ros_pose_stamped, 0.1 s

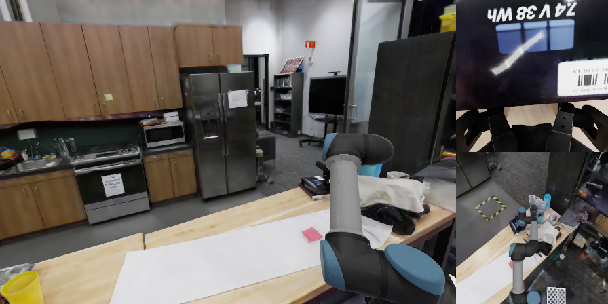R 825 114 23, 0 0 -100, 89 46 0, 55. Camera -549 255 677, 89 34 -30, 34 -94 -6
pose: {position: {x: 0.8254, y: 0.1141, z: 0.0227}, orientation: {x: 0.521, y: 0.854, z: -0.002, w: 0.000}}
gripper: {position: 0.0548}

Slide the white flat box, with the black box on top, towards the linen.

pose: {position: {x: 0.8162, y: 0.1330, z: 0.0278}, orientation: {x: 0.527, y: 0.850, z: -0.001, w: 0.000}}
gripper: {position: 0.0550}
